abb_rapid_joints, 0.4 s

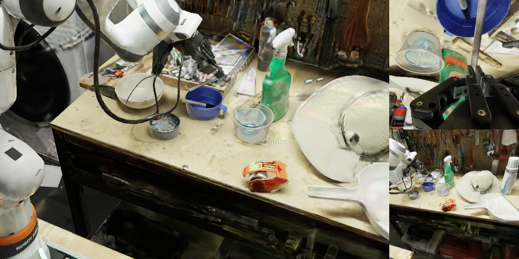R joints -10 12 -3 -120 -61 146 98, 632 -206 130, 29 -56 -77, 89 46 0, 8. Camera -487 -676 939, 69 34 -64, 44 -90 0
MoveAbsJ [-9.7,11.9,-2.7,-119.9,-60.5,145.8,97.9], vmax, fine, tool0;
g_MoveTo 7.8;

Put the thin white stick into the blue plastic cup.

MoveAbsJ [-9.4,16.2,-3.7,-119.6,-65.3,148.5,103.4], vmax, fine, tool0;
g_MoveTo 0.4;
